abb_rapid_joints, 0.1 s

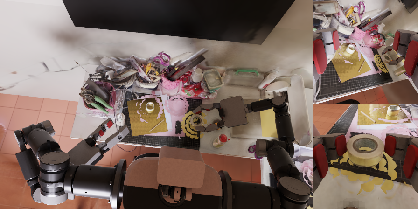R joints -51 80 -97 32 -112 94 -116, 369 -138 65, -17 85 -51, 98 19 -2, 64. L joints -123 -47 77 115 -86 109 -154, 258 252 230, 79 -56 -24, -36 -75 55, 106. Camera 6 58 1296, 33 2 -94, 11 -99 1
T_ROB_R: MoveAbsJ [-51.5,80.3,-96.6,32.0,-111.8,94.0,-115.8], vmax, fine, tool0;
T_ROB_R: g_MoveTo 64.0;
T_ROB_L: MoveAbsJ [-123.4,-47.3,76.9,115.2,-86.4,109.4,-154.1], vmax, fine, tool0;
T_ROB_L: g_MoveTo 106.0;

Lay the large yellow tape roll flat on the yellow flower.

T_ROB_R: MoveAbsJ [-50.7,80.6,-96.8,28.8,-112.0,93.2,-117.7], vmax, fine, tool0;
T_ROB_R: g_MoveTo 63.1;
T_ROB_L: MoveAbsJ [-123.7,-47.2,77.0,115.1,-86.4,109.5,-154.2], vmax, fine, tool0;
